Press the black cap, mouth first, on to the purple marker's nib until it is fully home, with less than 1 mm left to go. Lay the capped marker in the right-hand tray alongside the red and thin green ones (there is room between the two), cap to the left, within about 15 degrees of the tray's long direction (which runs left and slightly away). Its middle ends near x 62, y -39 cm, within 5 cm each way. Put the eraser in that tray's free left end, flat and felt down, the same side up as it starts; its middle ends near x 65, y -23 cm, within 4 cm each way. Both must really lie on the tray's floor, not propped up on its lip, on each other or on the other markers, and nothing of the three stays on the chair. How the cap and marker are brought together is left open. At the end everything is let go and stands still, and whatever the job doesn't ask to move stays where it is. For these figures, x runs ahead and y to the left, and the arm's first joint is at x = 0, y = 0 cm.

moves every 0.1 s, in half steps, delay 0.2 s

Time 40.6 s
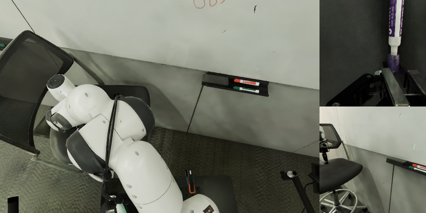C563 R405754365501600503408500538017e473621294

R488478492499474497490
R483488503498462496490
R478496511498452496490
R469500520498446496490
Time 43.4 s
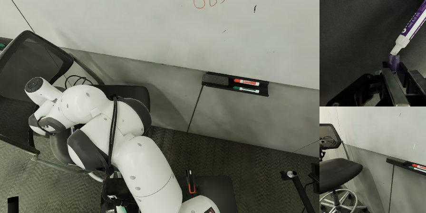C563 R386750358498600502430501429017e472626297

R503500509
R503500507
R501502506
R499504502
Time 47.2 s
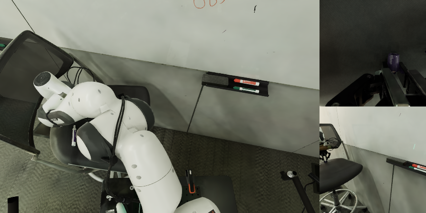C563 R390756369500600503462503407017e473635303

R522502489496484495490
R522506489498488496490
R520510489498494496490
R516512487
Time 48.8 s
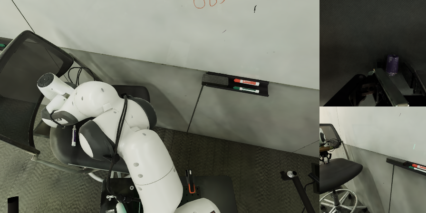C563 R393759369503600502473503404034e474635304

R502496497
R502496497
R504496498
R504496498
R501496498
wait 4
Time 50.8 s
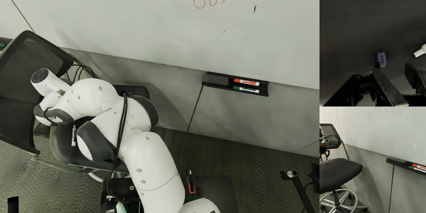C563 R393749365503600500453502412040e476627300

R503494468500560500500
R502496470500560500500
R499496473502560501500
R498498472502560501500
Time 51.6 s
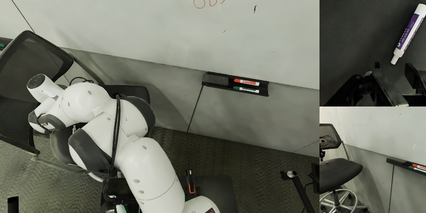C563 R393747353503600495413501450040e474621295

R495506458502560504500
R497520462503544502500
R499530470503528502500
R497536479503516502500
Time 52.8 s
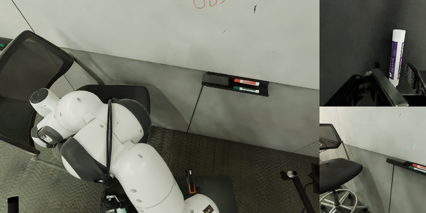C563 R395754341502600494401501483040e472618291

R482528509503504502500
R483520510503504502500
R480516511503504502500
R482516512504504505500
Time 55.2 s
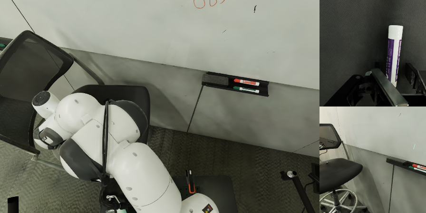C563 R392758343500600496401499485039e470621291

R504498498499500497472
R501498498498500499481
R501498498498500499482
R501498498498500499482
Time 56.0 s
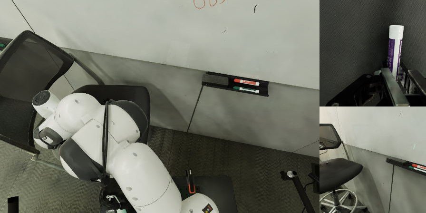C563 R393758343500600496401500485018e470620291

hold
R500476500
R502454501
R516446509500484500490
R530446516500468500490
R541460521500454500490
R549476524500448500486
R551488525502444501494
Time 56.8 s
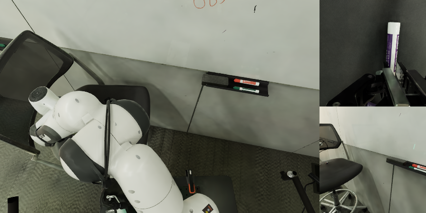C563 R393751344501600496402500478011e472618290

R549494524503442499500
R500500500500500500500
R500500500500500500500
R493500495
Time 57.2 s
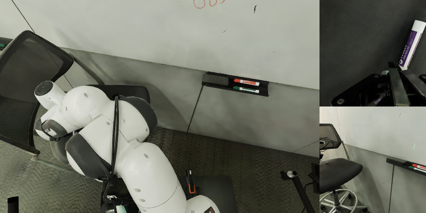C563 R399749348501600496410499457000e475616292

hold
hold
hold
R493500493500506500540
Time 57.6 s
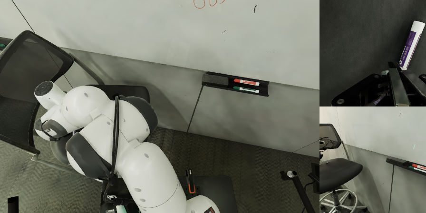C563 R399749348501600496409499458000e476616292

R484500484500514500540
R473502469501530498537
R463502458501540498528
R469502464501534498520
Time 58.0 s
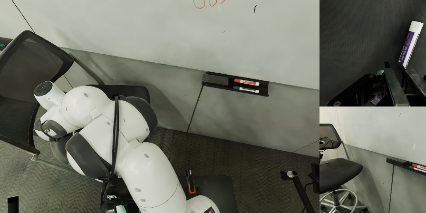C563 R398749347501600496409499459012e475616292

R480510476501526498511
R492518490501522498500
R500528500502516501500
R502536504502510501500
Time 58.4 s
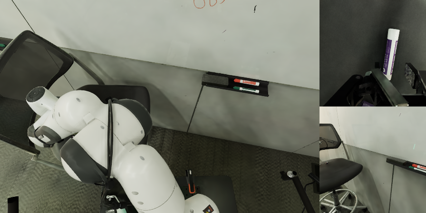C563 R393749341501600495404500473040e473616289

R501540503502506501500
R496536502502506501500
R493534503503506502500
R491532506503504502500
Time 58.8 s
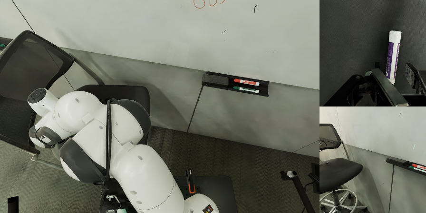C563 R394752341502600495403501477040e472617290

R490532508503504502500
R492528509503504502500
R490526510505504503500
R488524511505504503500
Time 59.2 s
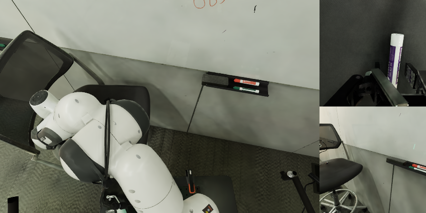C563 R394755340503600494402501478040e471618290

R489520509505504503500
R489518509
R490514510
R490514510
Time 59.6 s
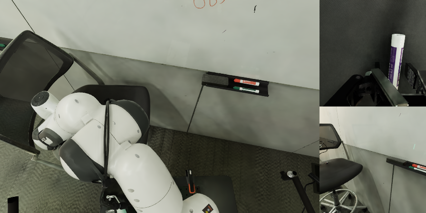C563 R394757340502600494402501478040e471619291

R490514510
R490514510
R493512507
R494510505
R495504504
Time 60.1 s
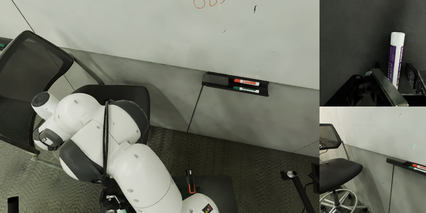C563 R394757341501600495402500479040e470619291

R498500503
hold
hold
hold
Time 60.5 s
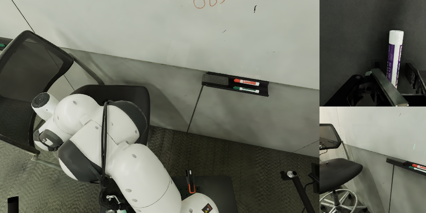C563 R393758341501600496402500480040e469620291

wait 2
R501500498498500499460
R501500498498500499460
R501500498498500499463
R507502497498500499472
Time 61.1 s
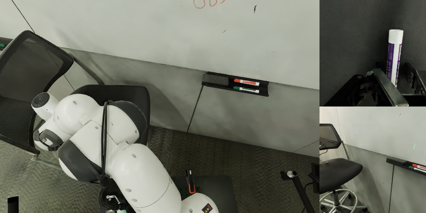C563 R393758342501600497402500480033e469620291

R507502497498500499481
R507502497498500499482
R507502497498500499482
R507502497498500499482
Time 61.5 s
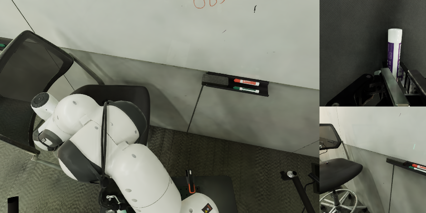C563 R392758342500600497402500480018e469620291

R507502497
R507502497
R507502497
R507502497
R507502497
R507502497
R507502497
R507502497
R507502497
R507502497
R507502497
R507502497
R507502497
R507502497
R507502497
R507502497
R507502497
R510484500498496499490
R513464502
R527458514498478499490
R533452523501462503490
R534454528502450504490
R534458528504442505490
R532464524505440503490
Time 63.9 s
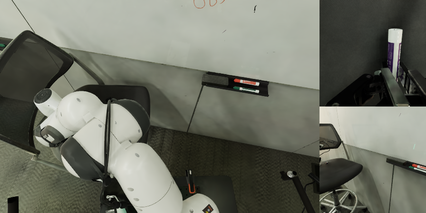C563 R397756344503600495404501471018e472619292

R527468521507438505490
R525470520507438505490
R522470520505438506490
R521470522505438506490
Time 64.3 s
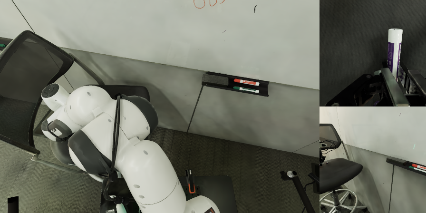C563 R404755349503600495415500447018e476618294

R522472525507438507490
R524472526507436507490
R522474527507436507490
R521474529507438507490
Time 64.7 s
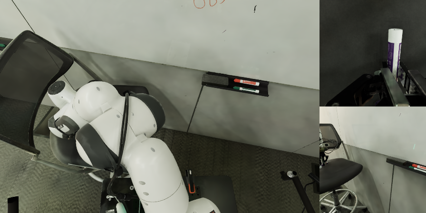C563 R409755352504600495431499427018e480617296

R521474529507440507490
R522478532509446508490
R523480533508452510490
R520494531509466508490
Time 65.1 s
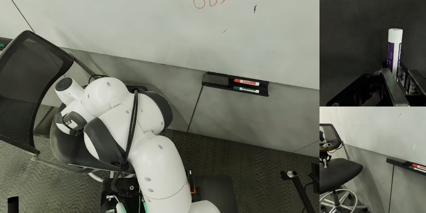C563 R416755356504600496458498409018e485617298

R516506530507478507490
R503512521507486507490
R487514515507490507490
R479508512509492508490
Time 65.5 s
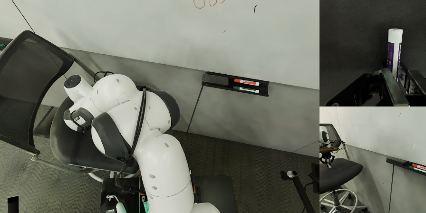C563 R422757360504600496471497404018e488617300

R475500512510492507490
R475500512510492507490
R475500512510492507490
R475500512509494508522
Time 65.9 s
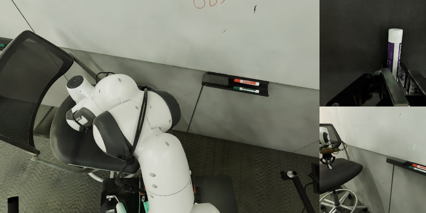C563 R423758360504600495471497404018e489618301

R475500512509494508522
R475500512509494508522
R477500516510494507514
R480500518508494506505
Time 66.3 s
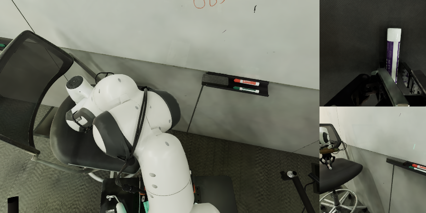C563 R423758360503600496472497404030e489618301

R484498516507496505500
R488498511505496503500
R490498508
R495498504
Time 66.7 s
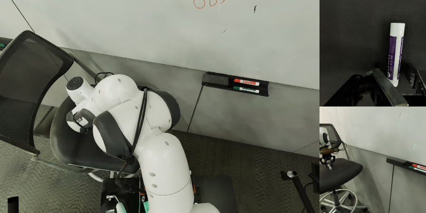C563 R421758361501600498473499404040e489618301

R497496501
R499496502
hold
R499476502
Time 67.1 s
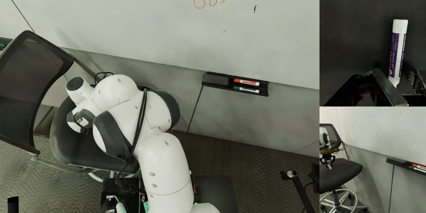C563 R420758362500600499475499403040e488619301

R500456500
R474432506
R448412508
R424422508
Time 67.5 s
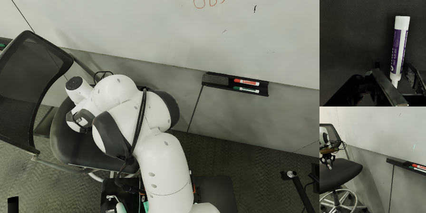C563 R419757363500600501475501403040e488618301

R409442508494502498500
R412468508494504498500
R436488505493506500500
R445504506493508500500
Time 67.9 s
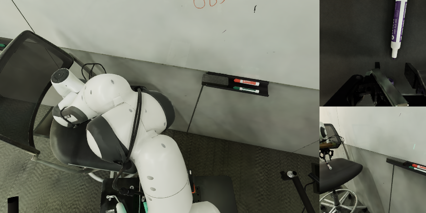C563 R411747366500600503477503403040e486617299

R456508508493508500500
R457506509493508500500
R460502509493508500500
R467500506493508500500
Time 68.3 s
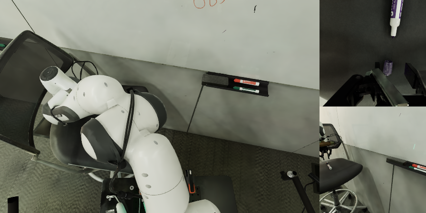C563 R400746367500600503478502402040e481622300

R473500504493508500500
R477500501494510498500
R481498499494510498500
R481498499494508498500
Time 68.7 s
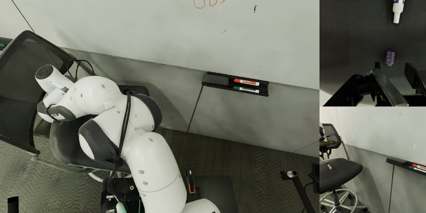C563 R395746369499600503478502402040e478625301

R481498499494508498500
R488498499494508498500
R494498498494508498500
R499498497494508498500
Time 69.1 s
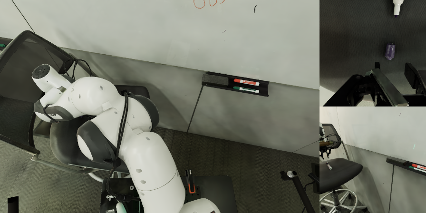C563 R392746370499600502478502402040e476627301

R502498497494508498500
R503498495494508498500
R503498495494508498500
R502498494494508498500
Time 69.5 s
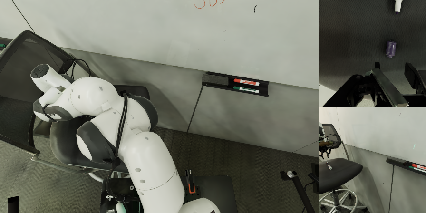C563 R391746370500600502478502403040e475629301

R501498496496506499500
hold
hold
hold
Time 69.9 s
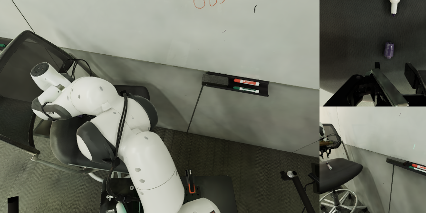C563 R392746370500600500475500403040e475629301

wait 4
R506516499503494499500
R512534501505488496500
R512532501505488496500
R511540502507486497500
R507538507506486499500
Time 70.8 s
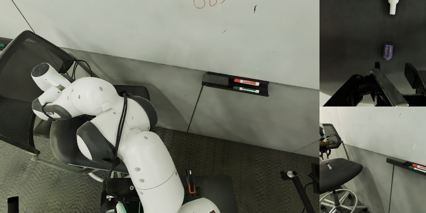C563 R392748369501600499475499403040e475630301

R506536509507486500500
R506534509507488500500
R505528511507488500500
R503522509507490500500
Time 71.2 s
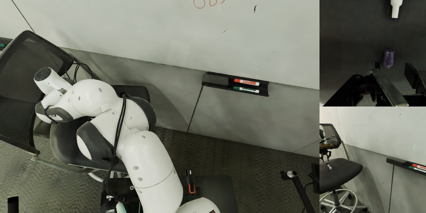C563 R393753368503600499477499403040e474632302

R502520511507490500500
R500518510507492500500
R499520512507492500500
R499518512506492502500
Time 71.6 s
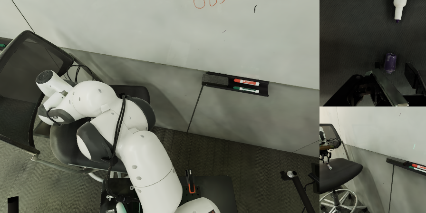C563 R394756368503600499479500402040e474634303

R499514512506492502500
R500508514506492502500
R500504514506492502500
R498502513506492502500
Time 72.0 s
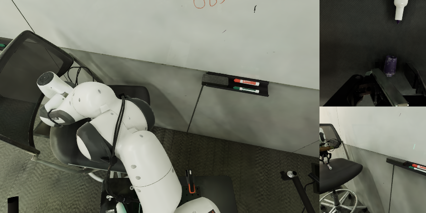C563 R394758368503600499479500402040e473635303

R498502513506492502500
R500504510504494501500
R501504506
hold
